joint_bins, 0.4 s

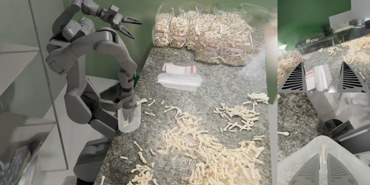R joints 48 -3 -147 -122 -39 28 10, 324 -63 45, 0 0 -100, -87 49 0, 25. L joints 136 20 -145 -168 -127 69 -10, 271 335 428, 93 1 -36, -10 -96 -27, 119. Camera 775 -1494 1481, -20 75 -63, 97 26 0

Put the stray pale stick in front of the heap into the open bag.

161 117 138 123 135 153 113 60 128 128 128 128 128 128 128 253
